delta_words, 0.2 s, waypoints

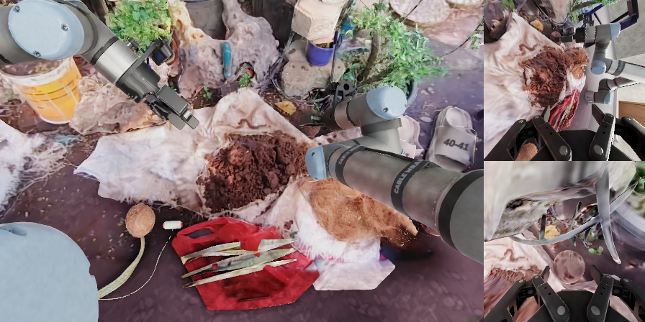R 243 715 494, -27 88 39, 96 26 8, 88. L -111 503 343, 67 66 -34, 50 -74 -46, 88. Camera 761, 1 89 45, 100 -2 0

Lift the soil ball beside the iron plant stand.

R left 2 down 3 away 2 tipaway 0 open 1 L right 0
